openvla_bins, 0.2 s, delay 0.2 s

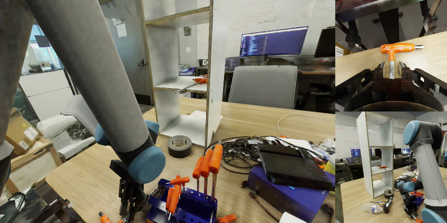R -131 326 442, -23 97 -11, -73 -10 68, 34. Camera 496, -8 -91 -42

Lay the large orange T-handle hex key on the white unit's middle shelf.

127 128 128 128 128 128 0
